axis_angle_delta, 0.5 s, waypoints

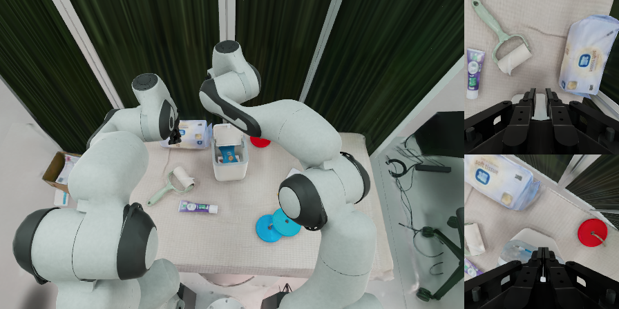R 642 63 258, 0 0 -100, 55 -84 0, 1. L 535 235 255, 11 -9 -99, 98 18 9, 14. Camera -22 4 1163, 48 3 -88, 8 -100 1

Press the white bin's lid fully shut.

right position: -4.8 -0.9 -2.6; rotation: -0.02 0.00 1.00 10.7; gripper: 0.0
left rotation: -0.36 0.88 0.30 0.1; gripper: 1.4
